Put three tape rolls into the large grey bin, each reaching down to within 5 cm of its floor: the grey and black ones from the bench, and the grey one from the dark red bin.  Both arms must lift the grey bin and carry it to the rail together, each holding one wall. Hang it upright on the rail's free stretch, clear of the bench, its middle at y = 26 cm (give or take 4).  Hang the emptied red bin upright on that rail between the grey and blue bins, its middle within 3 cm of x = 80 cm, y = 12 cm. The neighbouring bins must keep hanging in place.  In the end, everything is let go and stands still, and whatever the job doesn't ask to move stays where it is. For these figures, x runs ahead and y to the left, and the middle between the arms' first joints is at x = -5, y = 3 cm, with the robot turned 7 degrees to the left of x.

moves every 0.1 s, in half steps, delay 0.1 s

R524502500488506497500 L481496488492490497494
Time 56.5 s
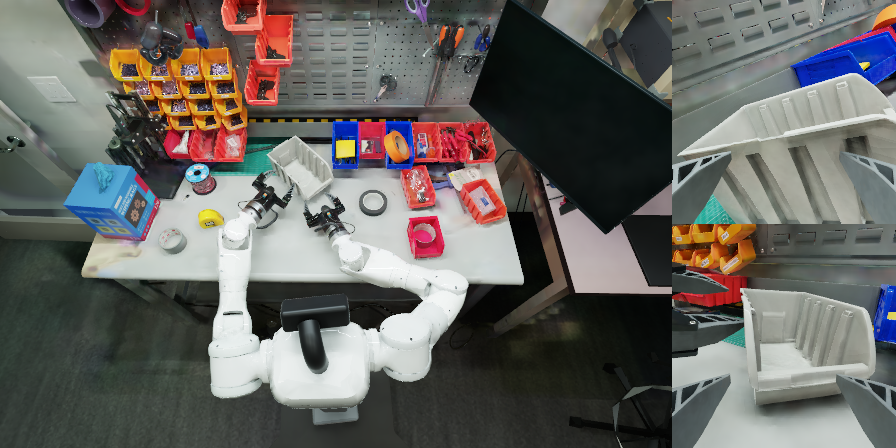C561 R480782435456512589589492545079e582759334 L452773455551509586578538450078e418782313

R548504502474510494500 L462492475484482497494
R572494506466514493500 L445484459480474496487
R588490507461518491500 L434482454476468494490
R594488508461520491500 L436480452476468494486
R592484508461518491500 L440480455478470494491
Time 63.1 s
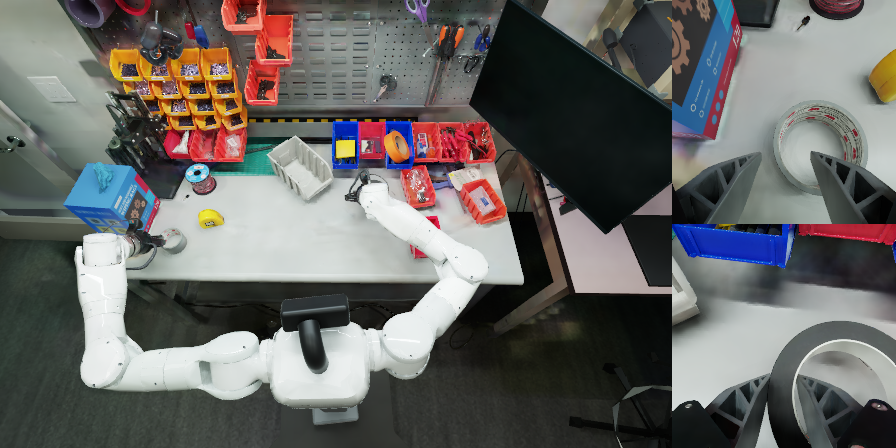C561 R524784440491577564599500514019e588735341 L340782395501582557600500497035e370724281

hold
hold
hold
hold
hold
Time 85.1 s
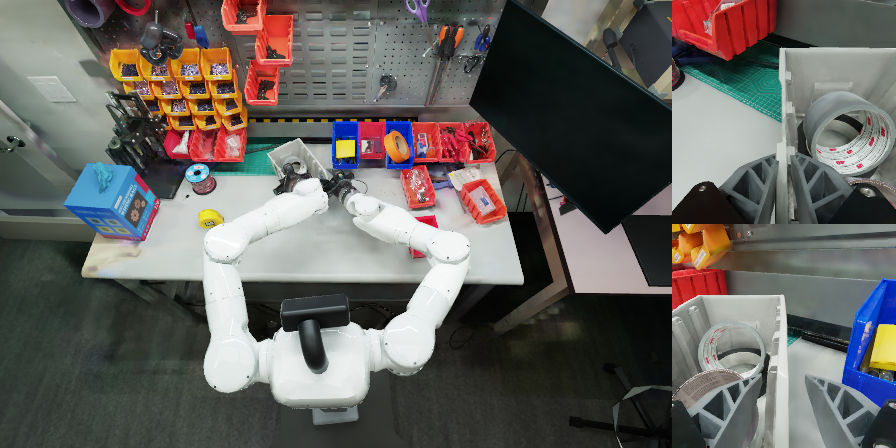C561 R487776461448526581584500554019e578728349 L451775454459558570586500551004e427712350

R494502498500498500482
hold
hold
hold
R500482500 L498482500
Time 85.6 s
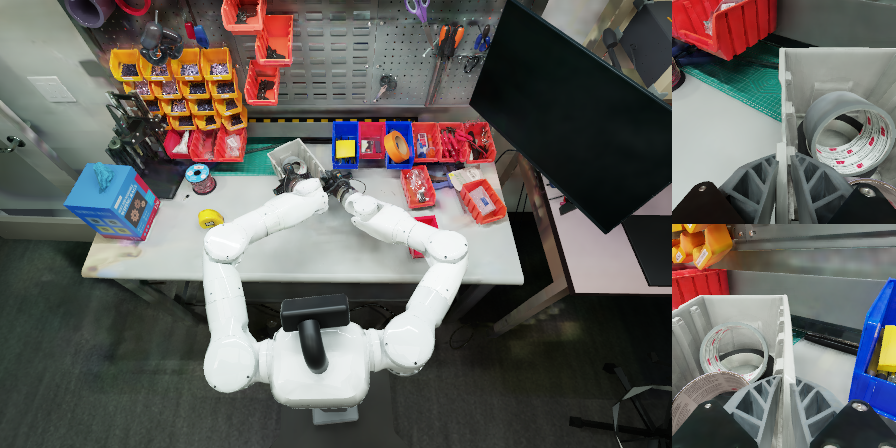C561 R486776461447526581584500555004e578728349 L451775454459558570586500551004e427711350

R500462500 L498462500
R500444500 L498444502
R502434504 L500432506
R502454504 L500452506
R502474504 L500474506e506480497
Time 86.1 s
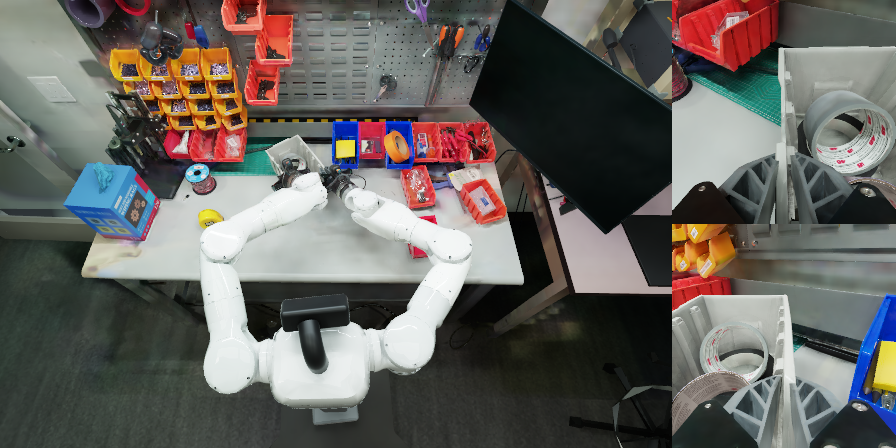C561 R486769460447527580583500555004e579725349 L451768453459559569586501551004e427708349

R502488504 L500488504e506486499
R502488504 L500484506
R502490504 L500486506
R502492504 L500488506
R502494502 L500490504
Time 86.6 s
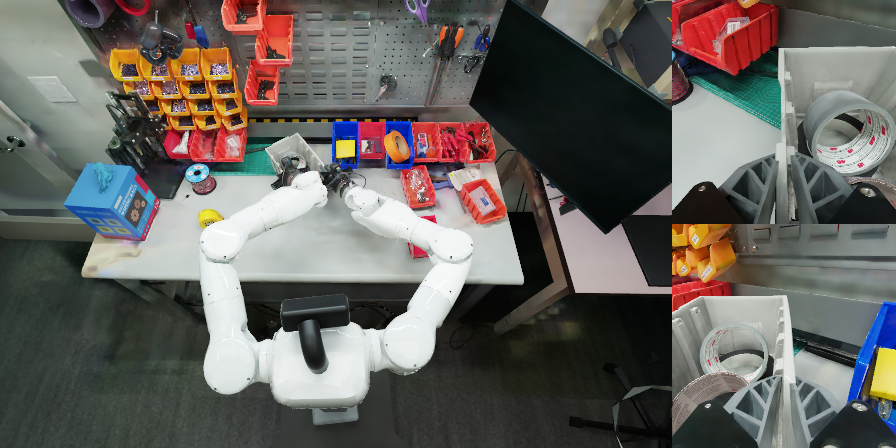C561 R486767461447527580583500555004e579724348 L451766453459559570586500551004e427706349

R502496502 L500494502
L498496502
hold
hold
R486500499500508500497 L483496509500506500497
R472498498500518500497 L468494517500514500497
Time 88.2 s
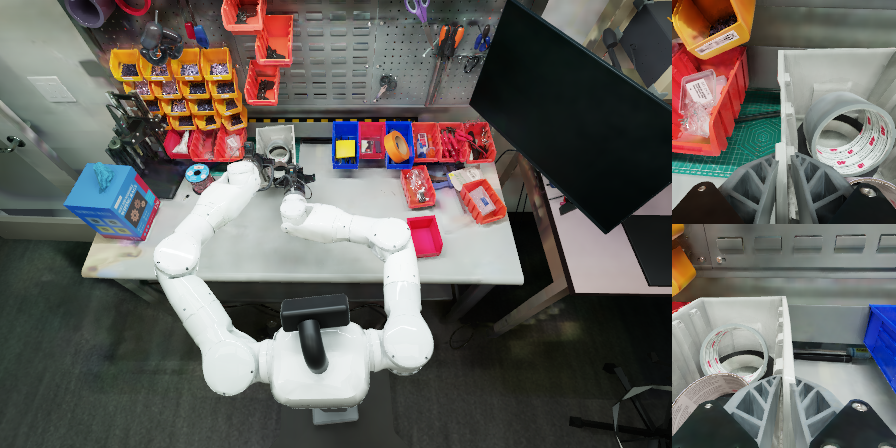C561 R461762460493527596600501507004e538726360 L426761471498558581600500502004e402705338

R460502517500514498497 L469500538498512500497
R478506524498508498497 L483502537500506500497
R494506524 L496502530
R497506518 L498504524
R499508510 L501504512
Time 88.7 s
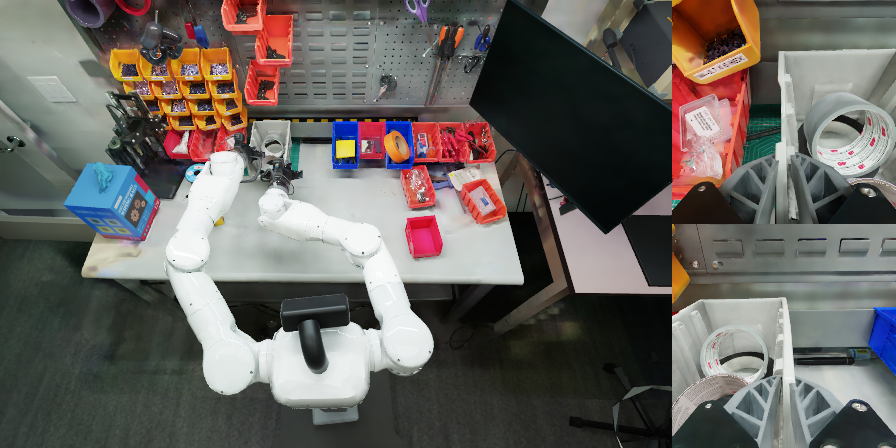C561 R454760465502527596600501497004e520728357 L421760479506559581600500493004e407707341

R498508502 L500504504
R498506498
R498506498
R498506498
R498506498
R498504498
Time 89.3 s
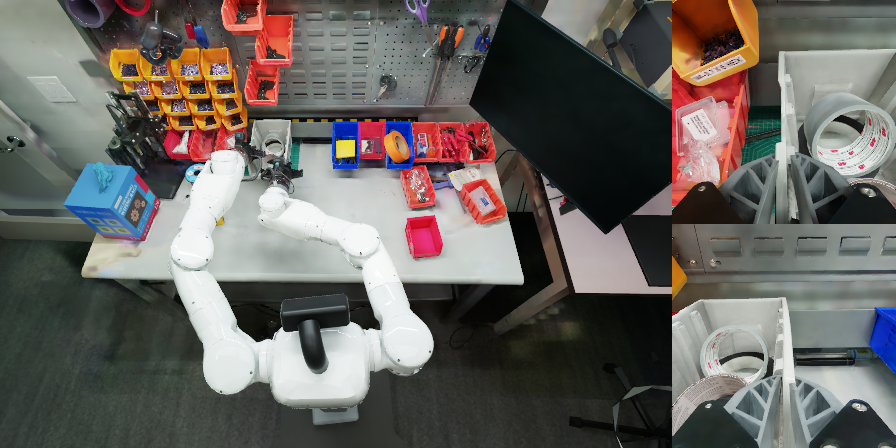C561 R454761466503528596600501497004e519728357 L421761480506559581600500493004e409708342

hold
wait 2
R500502504 L500498506
R499500508 L499498510
R499500510 L499498510
R499502508 L499498510
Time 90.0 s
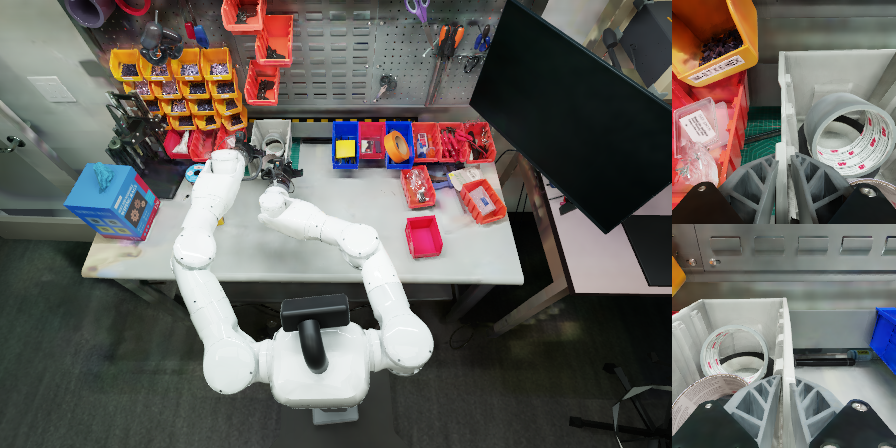C561 R454761467503528596600500497004e518728356 L421761481506559581600500493004e410708343

R499502508 L501498508
R500502506 L499498508
R501502506 L501500508
R501502508 L501500508
R499502508 L499500508
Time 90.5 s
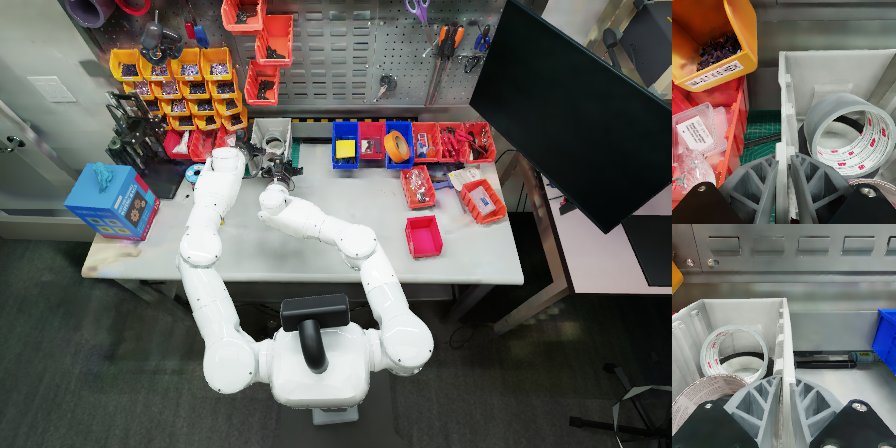C561 R454761469503527596600500497004e517728356 L421761483506559581600500493004e413710345

R500502506 L499500508
R500502506 L501500508
R500500500 L500500500
R500500500 L500500500500500500497
L500500498
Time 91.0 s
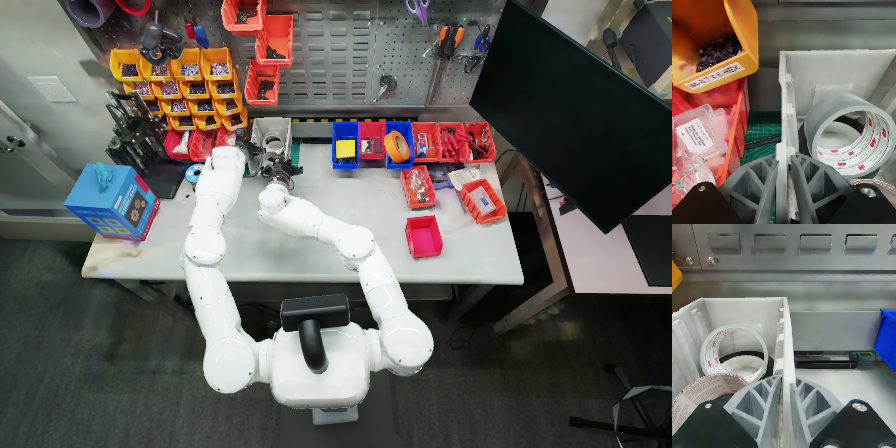C561 R454762470503528596600500497004e515728355 L421761484506559580600500493004e415711346

hold
R500508498 L500508496
R500514496 L500514496
R500514496 L500516496
R500514498 L500516496
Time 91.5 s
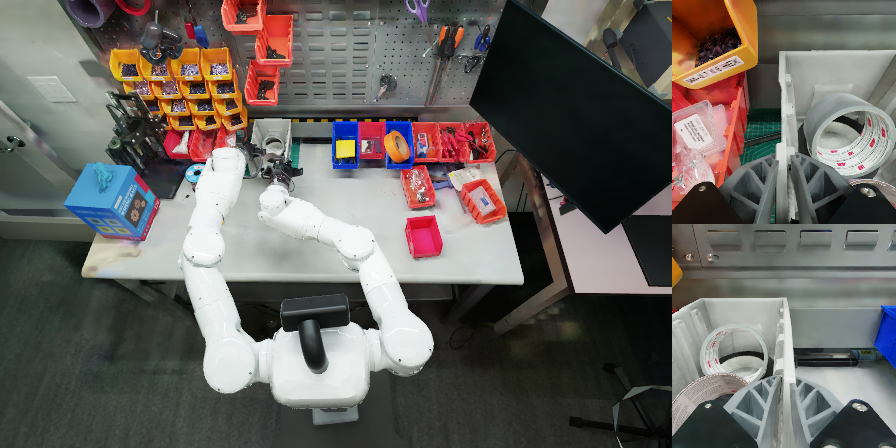C561 R454763469503528596600500497004e516729355 L421762484506559580600500493004e414711345

R500514500 L500516498
R500514500 L500514498
R500512500 L500514500
R500512500 L502512500
R500510500 L500510498
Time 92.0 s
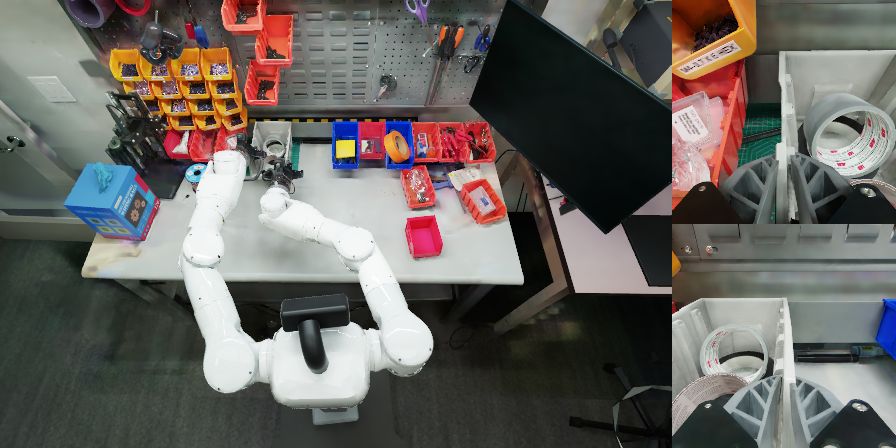C561 R454766469503527596600500497004e515731355 L421765484506559580600500493004e413712345

R500508500 L500508498
R500506500 L500508498
R500506498 L500508498
R500506498 L500508496
R500506498 L500508496
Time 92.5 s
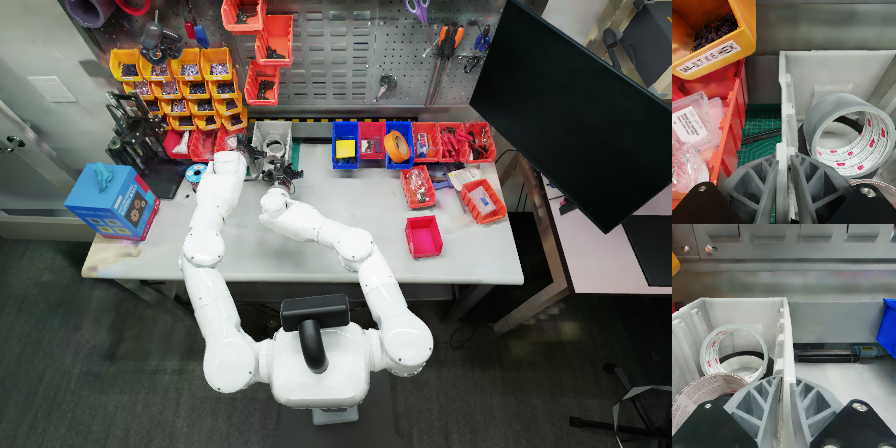C561 R454766469503527596600500497004e515731355 L421765484506559581600500493004e413712345

R500506498 L500508496
R500504498 L500506496
R500504498 L500506498
L500506498
L500504498
L500504498
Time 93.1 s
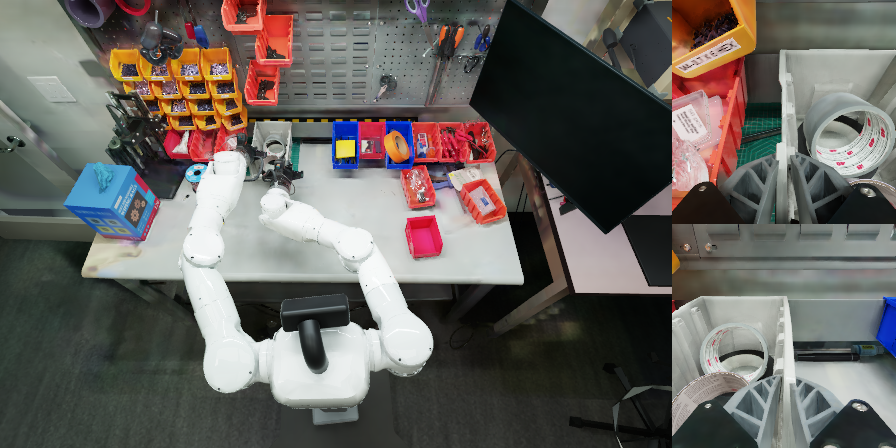C561 R454767469503528596600500497004e515731355 L421766483506559581600500493004e413712345

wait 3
R500498502500500500519 L500502500500500500519
R500498502500500500519 L500502500500500500519
R500498502500500500514 L502496502500500500514
R496498500 L506492502
R496498500 L506492504
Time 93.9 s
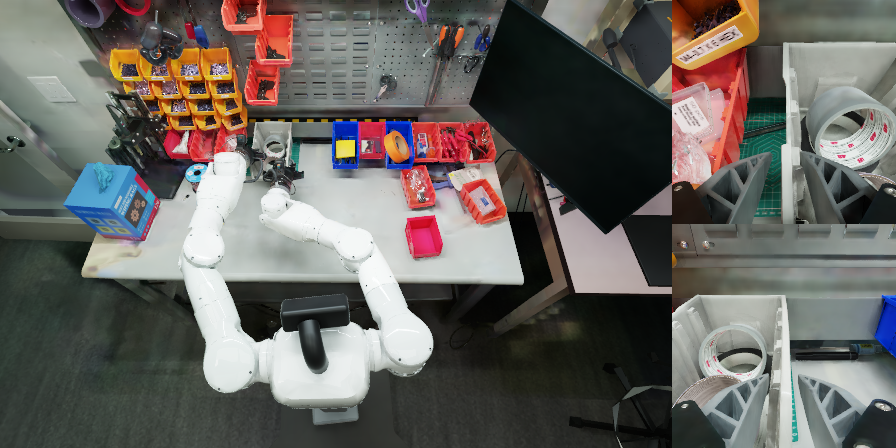C561 R454767469503528596600500497022e515731355 L420767483505560580600500493021e413712345

R496498500 L504492502
L502494502
R498490480 L501484486
R497482462 L498474472
R498476434 L492454453
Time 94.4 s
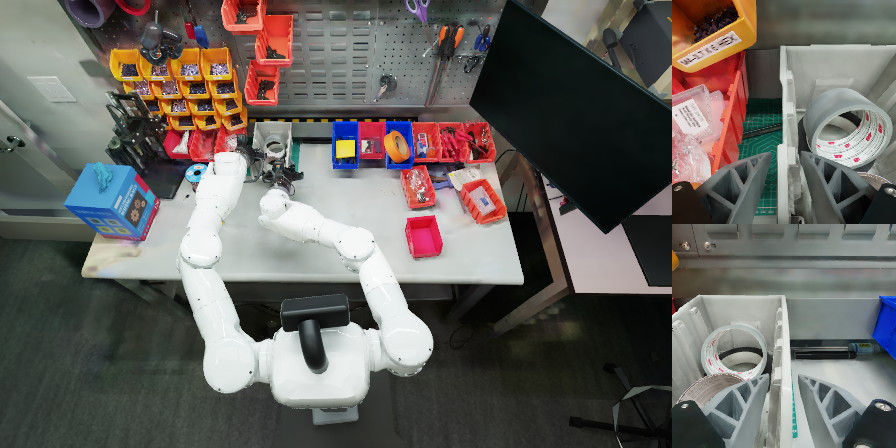C561 R454766467503528596600499497022e518730356 L420765481505560580600500493021e411710343

R501474414 L489442441
R538484431498478500500 L480432430
R580492456498460500500 L476430426
R636496481496462498500 L477442438
R642500480496466498500 L484454452
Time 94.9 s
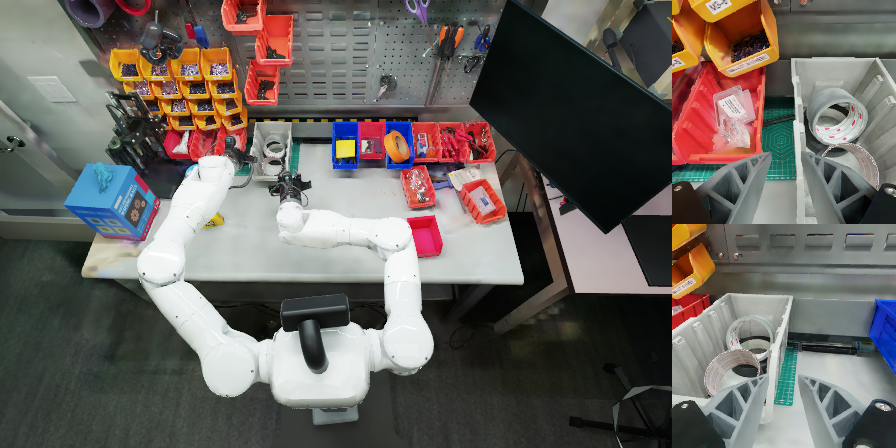C561 R461762451485529594599500516022e545725359 L415752466505560580600500493021e395701331

R645498472496478500500e682494439 L492478475e476500476
R644502462496488500500e657500425 L497492492e489508491
R637500451496494502500 L502504498
R635502447 L500508498
R631500443498504498500 L498506498
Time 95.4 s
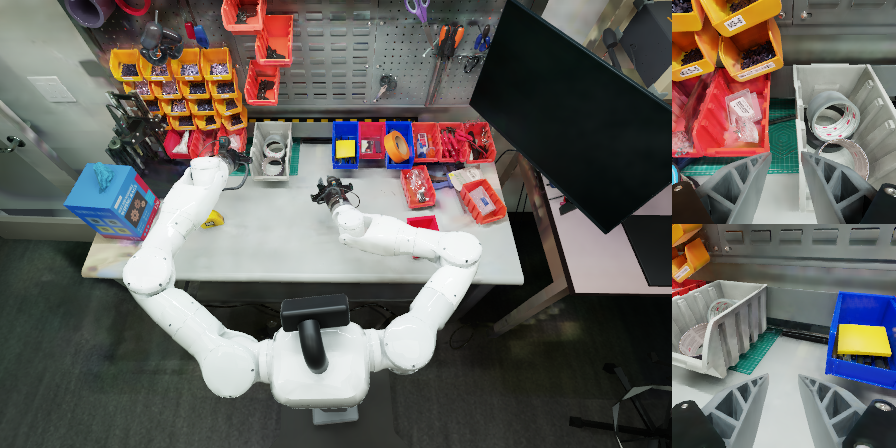C561 R493762442469532590595500532022e585723343 L414747462506559580600500493021e391700326

R630502439496506498500 L498504500
R628500436496506500500
R630500439498508500500
R632502439498508500500
R630502437496508500500
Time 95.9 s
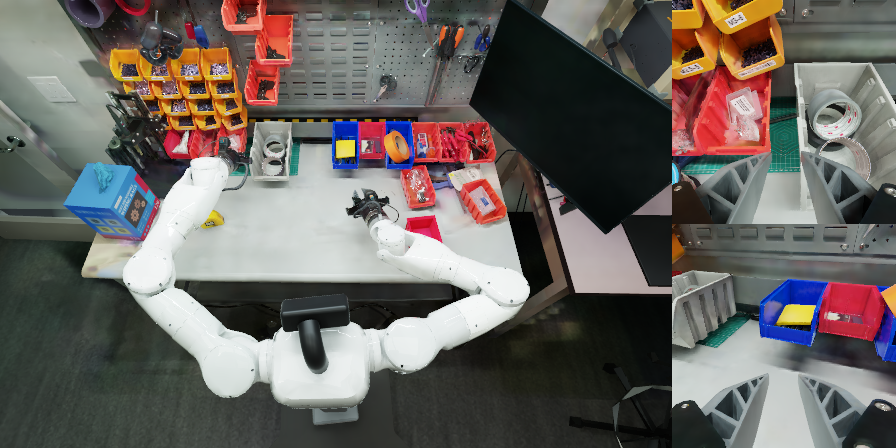C561 R523762427472534590595499530022e605723316 L414747461505560580600500493021e391700326

R632500437496508500500
R632498439498508500500
R632502437498510500500
R630504435498512500500
R624514428496512500500
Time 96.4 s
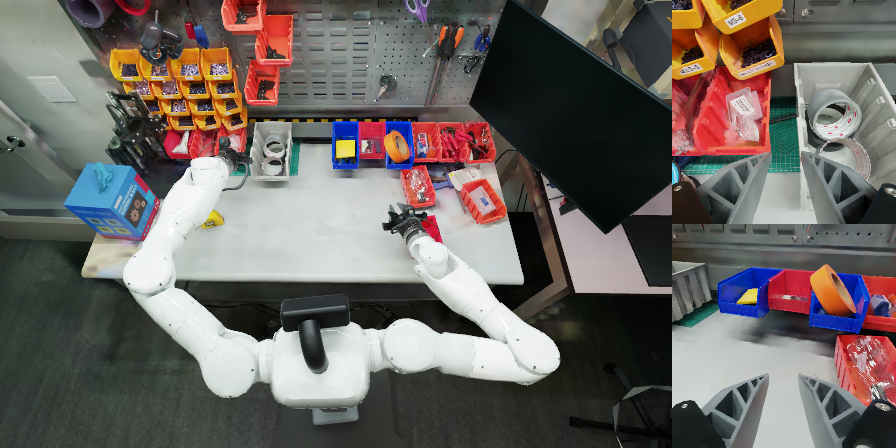C561 R553762411476537590596499526022e610725279 L414747462505560580600500493021e391700326

R621520426496514500500e458480372
R615530419496516500507e452470382
R609540415496516500507
R597544416496516500508
R593546417496518500505
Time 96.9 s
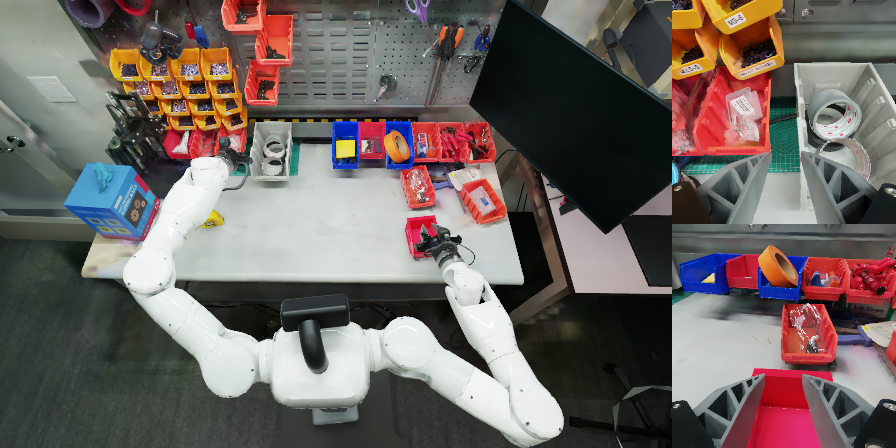C561 R579768392484539591599499517029e600721250 L414747462505560580600500493021e391700326

R574538434496514502505
R556532449496512502500
R530516472498506500500
R511508487
R502502498
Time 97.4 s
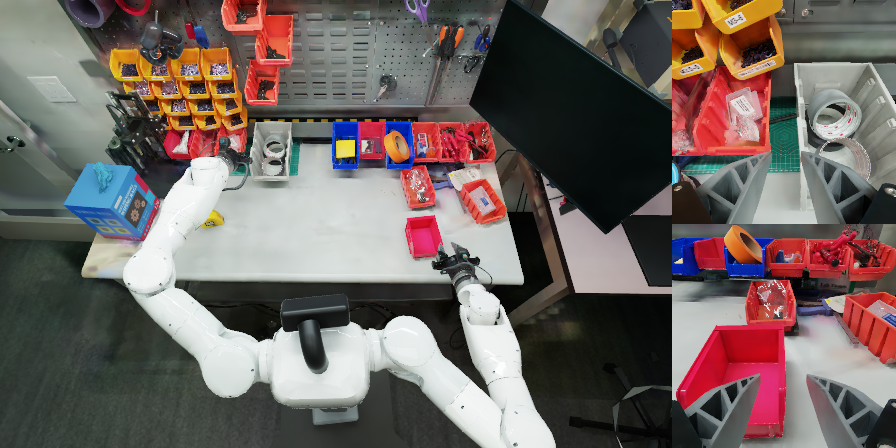C561 R592775380492541591600500509034e592718240 L414747462505560580600500493021e391700326

hold
hold
R499518512
R498534524
R491542531
R489542535
